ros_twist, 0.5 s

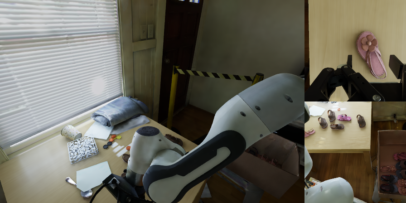R 430 623 118, -11 27 -96, 94 34 -2, 63. Camera 176 702 754, 73 -45 -52, -51 -86 3

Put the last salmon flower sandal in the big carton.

twist: {linear: {x: 0.000, y: 0.003, z: 0.000}, angular: {x: 0.00, y: 0.00, z: 0.00}}
gripper: {position: 0.063}
